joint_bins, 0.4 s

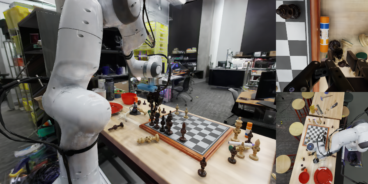R joints 10 12 8 -122 -2 136 20, 541 178 67, 0 0 -100, 0 100 0, 30. Camera -97 -389 391, 64 73 -24, 75 -66 0

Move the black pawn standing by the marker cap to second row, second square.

128 129 128 128 128 129 128 1
